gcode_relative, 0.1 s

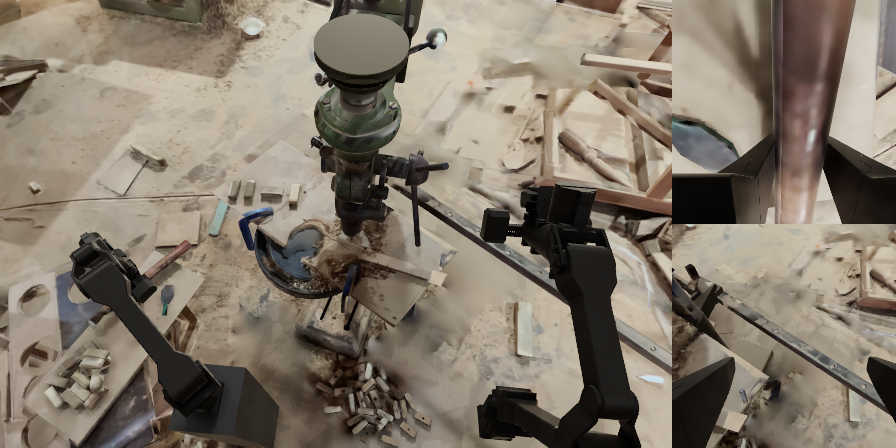R 351 -313 276, 74 0 -67, 1 -100 0, 86. L 328 642 -197, 13 -9 -99, 60 80 0, 25. Camera -109 27 979, 51 3 -86, 8 -100 1

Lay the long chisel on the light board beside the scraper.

T2 G91 G1 X-0.9 Y0.0 Z-0.3 A0.0 B0.0 C0.1 S0.0
